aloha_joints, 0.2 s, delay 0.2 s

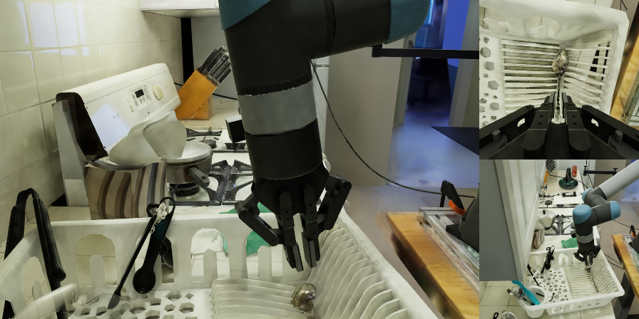R joints -182 -81 111 -109 -89 91, 461 120 127, -20 3 -98, -98 6 20, 11. Camera 631 474 365, -25 -92 -31, -97 26 0
[-3.182, -1.408, 1.940, -1.901, -1.551, 1.593, 0.13]

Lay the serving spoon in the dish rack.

[-3.184, -1.385, 1.983, -1.961, -1.550, 1.663, 0.13]
